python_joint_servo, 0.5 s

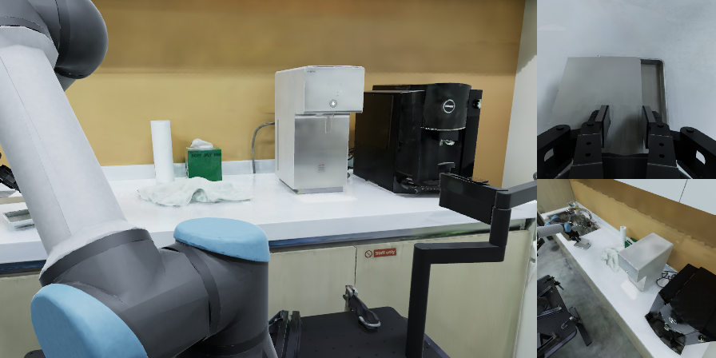R joints -143 -49 71 -105 -134 99, 596 399 74, 33 -61 -72, -86 -50 3, 29. Camera -484 56 326, 95 -23 -22, -23 -97 0
arm.servo_j([-2.502, -0.852, 1.246, -1.826, -2.331, 1.725])
arm.gripper.move(0.029)

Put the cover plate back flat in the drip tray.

arm.servo_j([-2.529, -0.923, 1.399, -1.897, -2.289, 1.714])
arm.gripper.move(0.000)
